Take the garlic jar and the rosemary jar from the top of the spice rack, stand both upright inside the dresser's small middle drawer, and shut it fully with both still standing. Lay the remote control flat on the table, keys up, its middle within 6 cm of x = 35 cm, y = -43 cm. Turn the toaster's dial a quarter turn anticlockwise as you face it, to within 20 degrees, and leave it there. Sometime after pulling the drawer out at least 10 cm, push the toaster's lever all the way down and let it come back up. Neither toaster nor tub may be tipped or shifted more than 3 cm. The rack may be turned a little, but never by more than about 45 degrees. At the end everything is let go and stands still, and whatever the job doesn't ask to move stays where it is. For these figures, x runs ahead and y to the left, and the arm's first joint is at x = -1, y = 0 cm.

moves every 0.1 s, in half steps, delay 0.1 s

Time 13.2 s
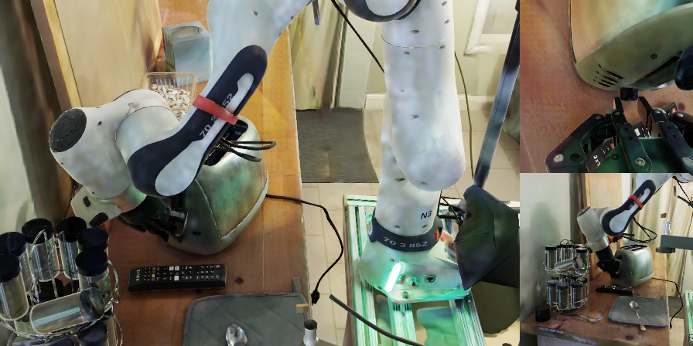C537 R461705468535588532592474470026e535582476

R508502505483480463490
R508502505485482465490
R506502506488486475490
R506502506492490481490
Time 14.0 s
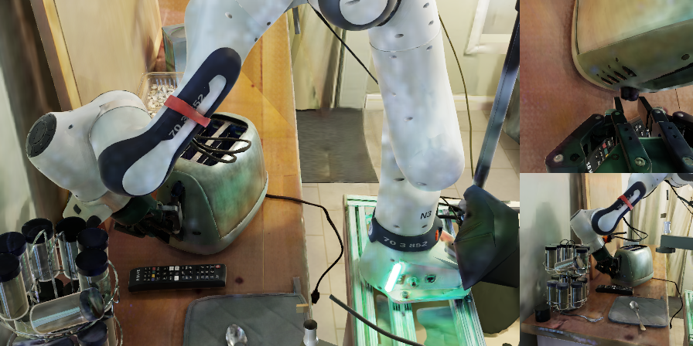C537 R461705468546584530589459480026e529585477

R506502506495496492526
R506502506495496492526
R506502506495496492526
R506502504497498492518
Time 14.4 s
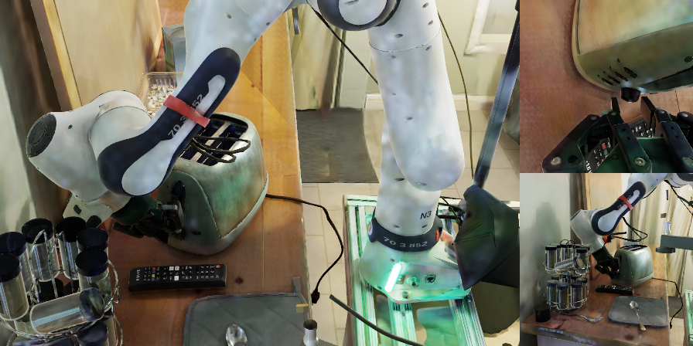C537 R461705469546584529589458482038e529585477

R504498498500500494509
R501494492
R499492490
R499492492
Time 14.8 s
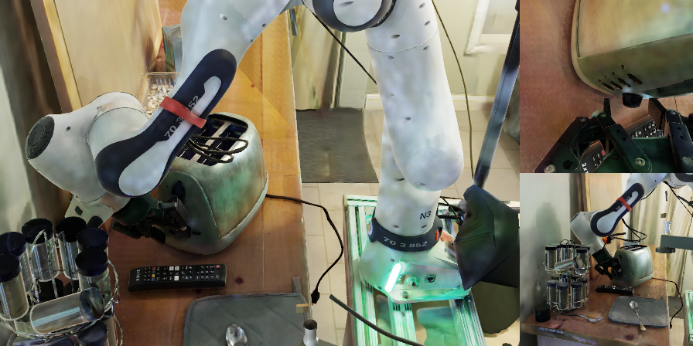C537 R462706470548583529588455483052e528586477

R500496494
hold
hold
hold
